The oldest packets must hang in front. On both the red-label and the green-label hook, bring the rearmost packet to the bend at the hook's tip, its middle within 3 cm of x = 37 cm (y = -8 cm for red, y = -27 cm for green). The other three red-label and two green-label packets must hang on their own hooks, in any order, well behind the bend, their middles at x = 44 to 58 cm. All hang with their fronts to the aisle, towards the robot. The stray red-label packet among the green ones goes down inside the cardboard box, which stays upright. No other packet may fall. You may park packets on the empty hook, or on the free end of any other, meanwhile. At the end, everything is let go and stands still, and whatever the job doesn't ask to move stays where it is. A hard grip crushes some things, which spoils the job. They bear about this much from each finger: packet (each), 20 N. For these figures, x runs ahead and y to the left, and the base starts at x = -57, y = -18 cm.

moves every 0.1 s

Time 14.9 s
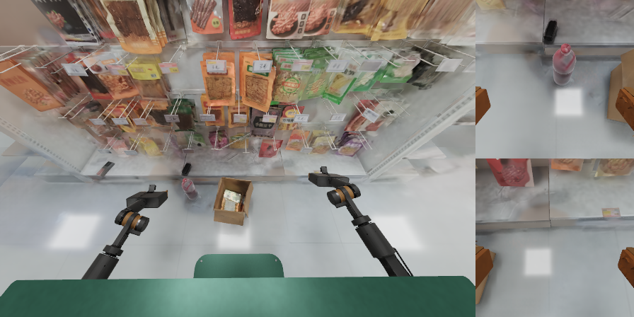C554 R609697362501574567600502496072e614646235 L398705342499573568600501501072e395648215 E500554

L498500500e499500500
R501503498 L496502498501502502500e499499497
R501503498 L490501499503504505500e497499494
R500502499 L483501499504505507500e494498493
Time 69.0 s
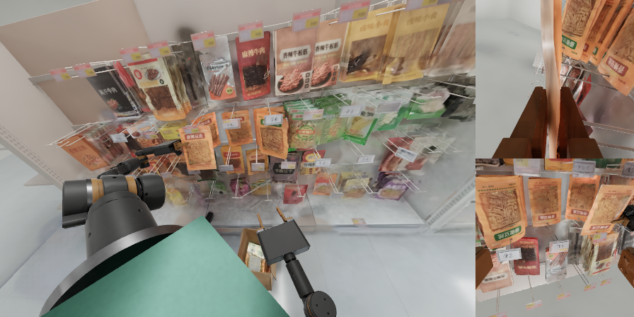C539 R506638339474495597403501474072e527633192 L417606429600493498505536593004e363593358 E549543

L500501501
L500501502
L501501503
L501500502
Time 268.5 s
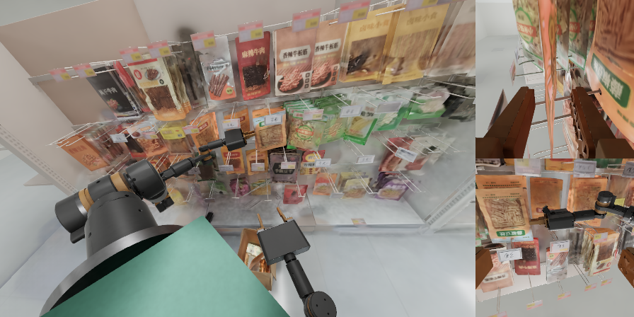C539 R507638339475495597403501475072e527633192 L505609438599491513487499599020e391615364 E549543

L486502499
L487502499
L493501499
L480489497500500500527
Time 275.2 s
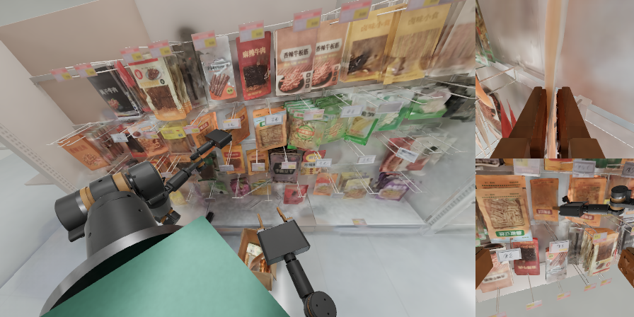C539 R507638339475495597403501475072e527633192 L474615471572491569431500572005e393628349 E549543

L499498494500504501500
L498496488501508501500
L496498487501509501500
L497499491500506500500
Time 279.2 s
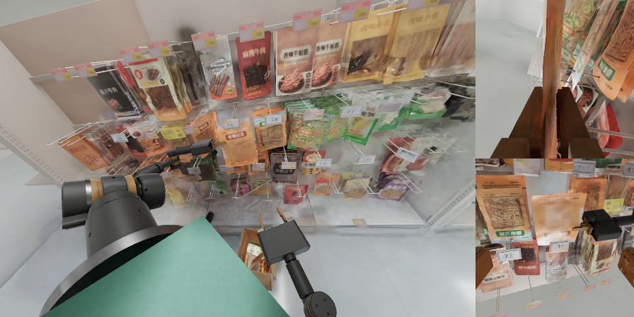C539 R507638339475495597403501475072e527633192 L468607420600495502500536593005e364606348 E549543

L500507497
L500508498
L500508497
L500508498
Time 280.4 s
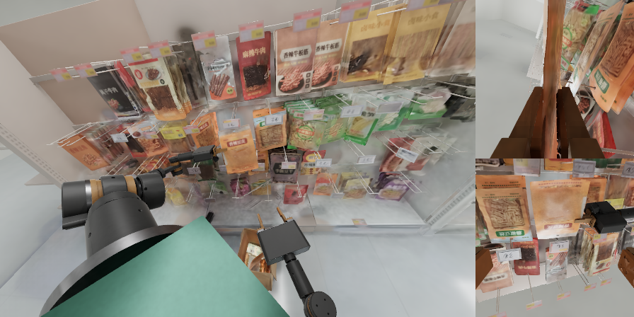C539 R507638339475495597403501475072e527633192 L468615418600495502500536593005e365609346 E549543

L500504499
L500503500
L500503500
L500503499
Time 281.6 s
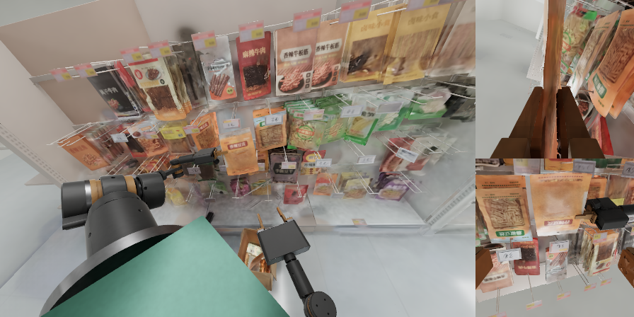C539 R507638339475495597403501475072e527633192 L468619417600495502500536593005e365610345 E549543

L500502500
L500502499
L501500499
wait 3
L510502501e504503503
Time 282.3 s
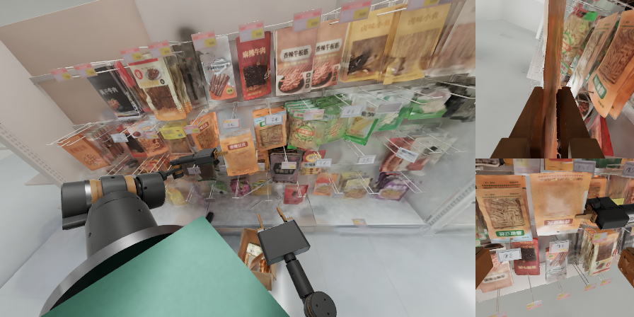C539 R507638339475495597403501475072e527633192 L468620417600495502500536593005e367611346 E549543

L536507502499499500500e515510509
L565508500498499500500e528517516
L585501495e539519521
L590491490e543517524
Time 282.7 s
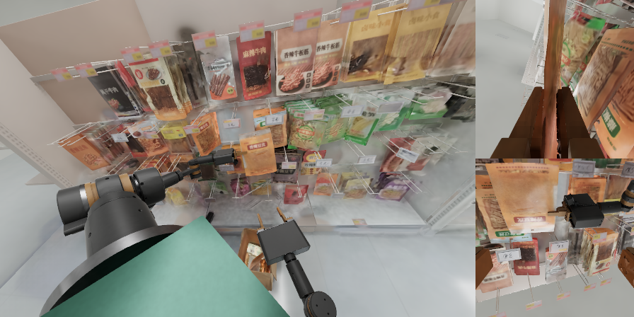C539 R509642338474495597403501474072e530636191 L499626415600496504498538592005e380621350 E549543

L579484487502502498500e539512522
L550485490502502498500e526506515
L519493496e510502506
L504498499
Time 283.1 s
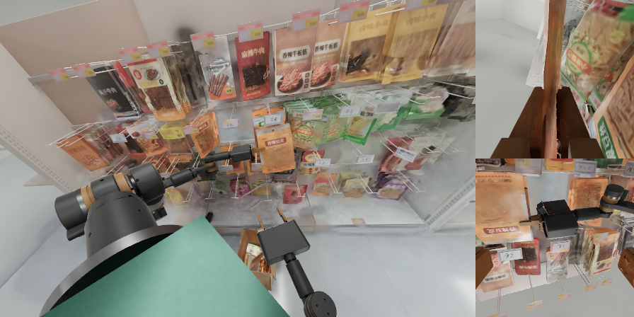C539 R507638339475495597403501475072e527633192 L514618413600494502500536593005e387619357 E549543

hold
hold
hold
L492484504500506505500
L485469507500511509500
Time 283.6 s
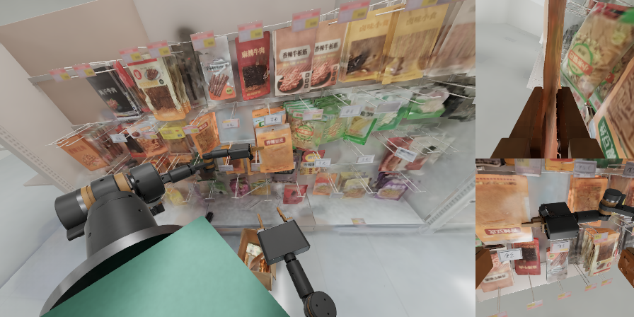C539 R507638339475495597403501475072e527633192 L512614414600499496504538592005e385615361 E549543

L490476507502506506500
L497488504
L499493501
L499493501
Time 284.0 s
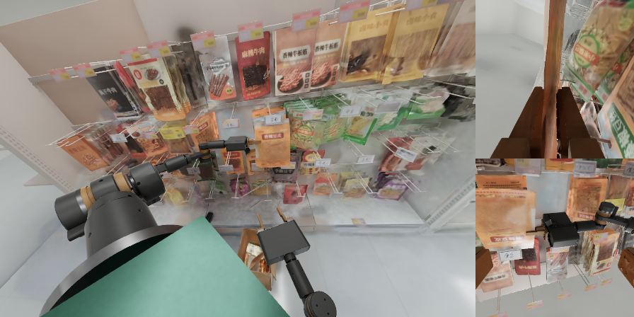C539 R507638339475495597403501475072e527633192 L510608415600502492506536593005e383606367 E549543

L500491504
L501489507
L501491509
L501493509
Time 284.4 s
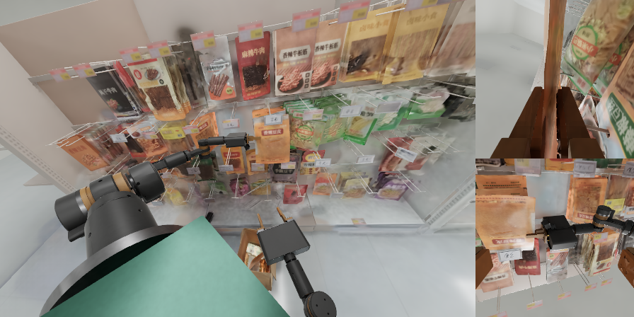C539 R507638339475495597403501475072e527633192 L511605418600502493506536593005e383604369 E549543

L500496508
L500499506
L500500504
L500502501
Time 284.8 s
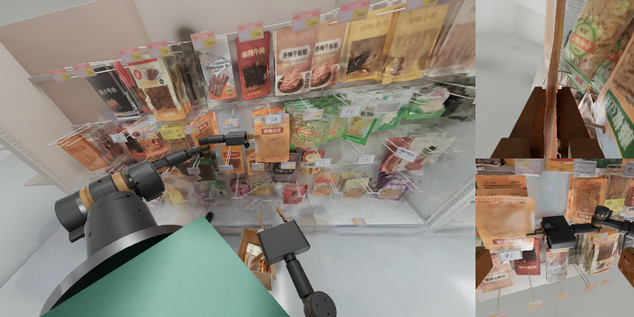C539 R507638339475495597403501475072e527633192 L511604420600502492506536593005e384603370 E549543

L500504500
L500504500
L500503501
L500503500
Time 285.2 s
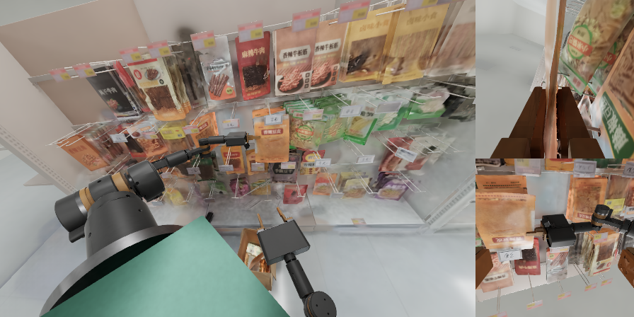C539 R507638339475495597403501475072e527633192 L511606420600503493506536593005e384603370 E549543

L499503500
L499503500
L500503500
hold
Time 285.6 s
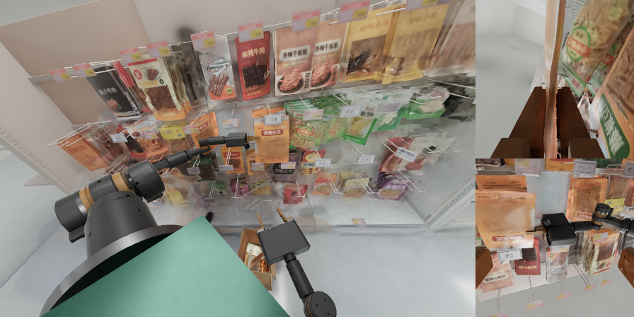C539 R507638339475495597403501475072e527633192 L510607421600503493506536593005e384604370 E549543

L500502500
L500500499500495502500
L500498498500490504500
L499500496500488505500
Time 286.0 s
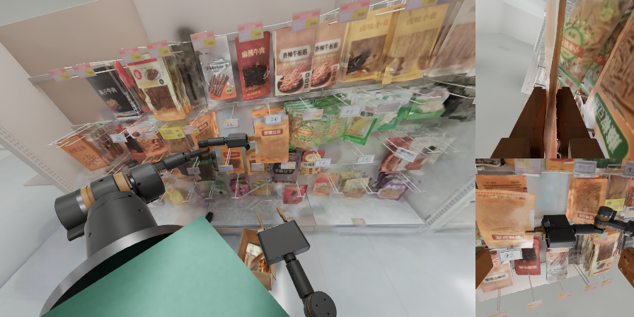C539 R507638339475495597403501475072e527633192 L511607420600506503495536593005e381604368 E549543

L499501497500488506500
L499502497500494503500
L499502498
hold
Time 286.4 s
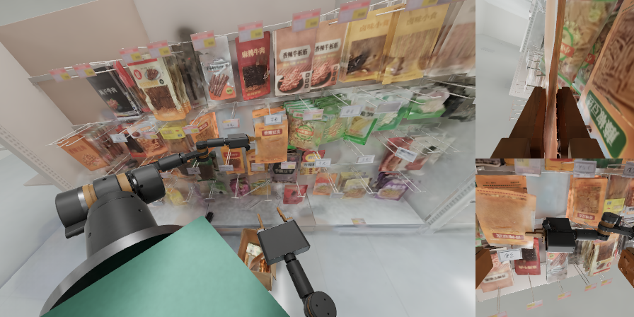C539 R507638339475495597403501475072e527633192 L511606419599510511486536592005e377602366 E549543

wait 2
L500501500500495502500
L500501500500490504500
L501503501505495502500
L501505507510500500500
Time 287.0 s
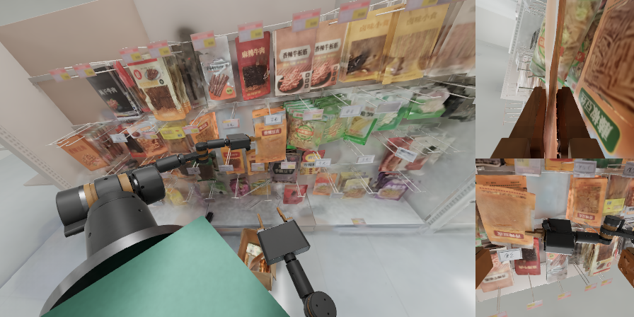C539 R507638339475495597403501475072e527633192 L511607421597512520477529593005e376603364 E549543

L501504510511500499500
L501503510512499498500
L500504510512500498500
L500503511512500499500
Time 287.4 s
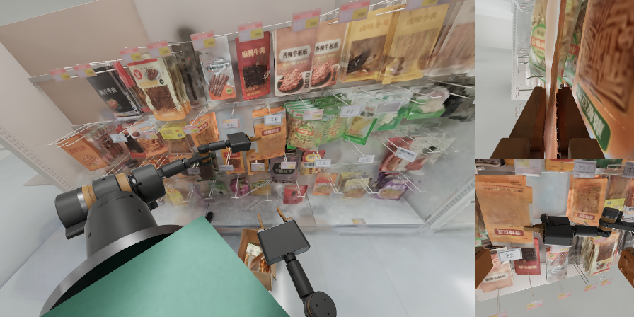C539 R507638339475495597403501475072e527633192 L511609425597507521478512597005e381611361 E549543

L501501509512499499500
L501501505512500498500
L500501505507500499500
L500500507
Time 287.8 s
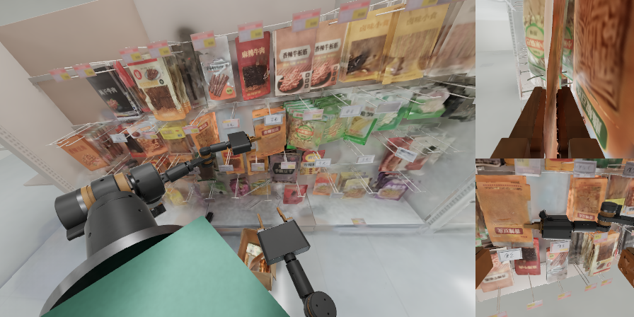C539 R507638339475495597403501475072e527633192 L511610427598502522478499598005e385617358 E549543

L500501504500500500516
L500499501500500500516
L500499500500500500509
hold
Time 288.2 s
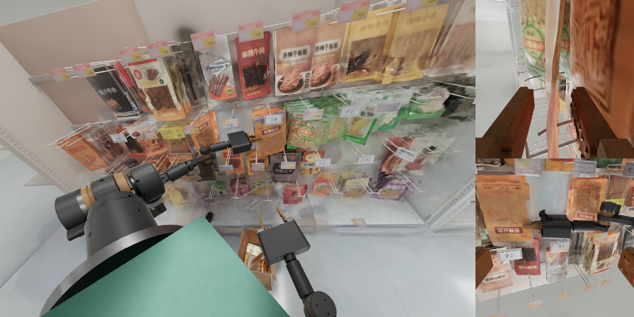C539 R507638339475495597403501475072e527633192 L511610428597503522478499597020e385617359 E549543

hold
hold
L494500499
L488500498
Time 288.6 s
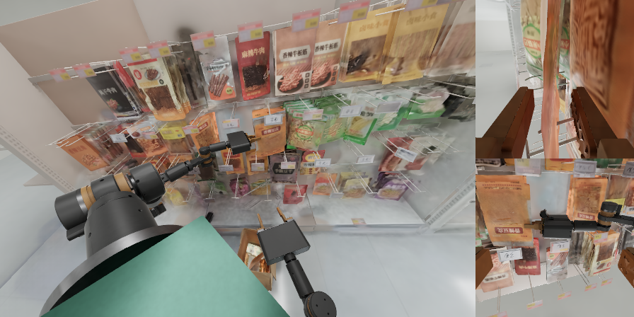C539 R507638339475495597403501475072e527633192 L510610428597502522478499597020e384617358 E549543

L486500497
L486500497
L492501498
L492500498
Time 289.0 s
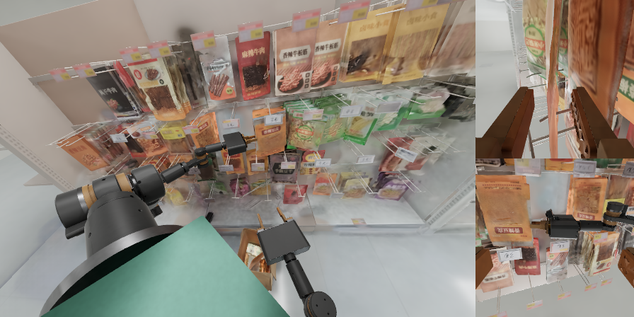C539 R507638339475495597403501475072e527633192 L505610427597502522478499597020e381616356 E549543

L488499497
L487500497
L488501497
L491501498
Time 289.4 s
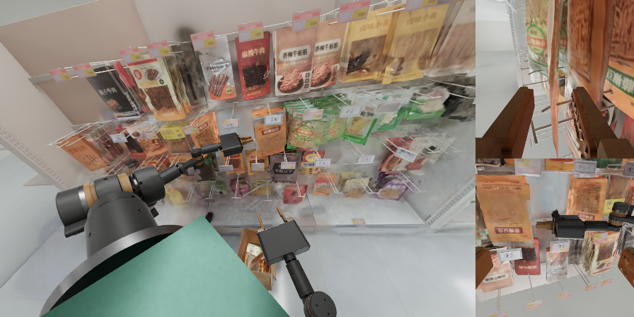C539 R507638339475495597403501475072e527633192 L501610426597502522478499597020e378616353 E549543

L479489496
L464478492
L476488495
L495500499
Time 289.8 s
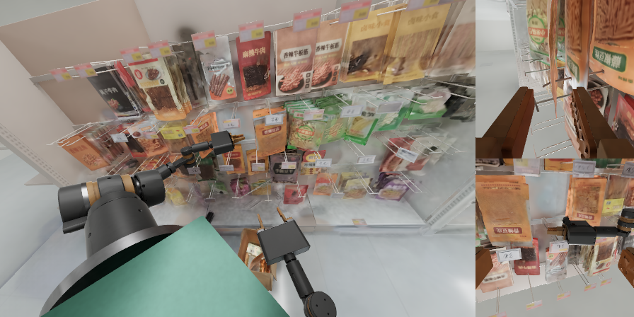C539 R507638339475495597403501475072e527633192 L491604424597502523477499597020e371613349 E549543

hold
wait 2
L491503504499499499500e498502495
L465513515497495498500e491504482
L430522525497489497500e482505466
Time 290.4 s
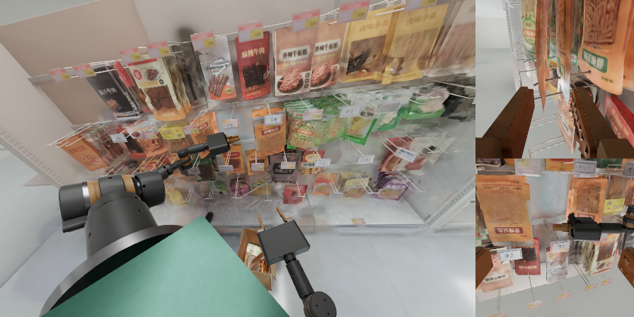C539 R507638339475495597403501475072e527633192 L480608428596501527473502596020e368613344 E549543

L396528529497484496500e476504452
L371525525499480496500e473500444
L358516516502477496500e473494442
L363504503504478497500e476489447
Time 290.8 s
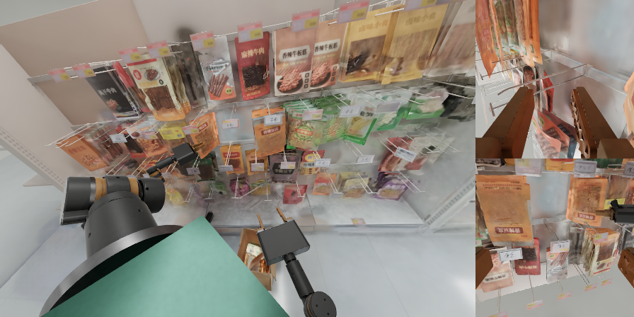C539 R507638339475495597403501475072e527633192 L426615437584493554446503584020e358613323 E549543

L387497495505482500500e482488458
L427495493504489501500e489491473
L472498496502496501500e496496489
L495500499
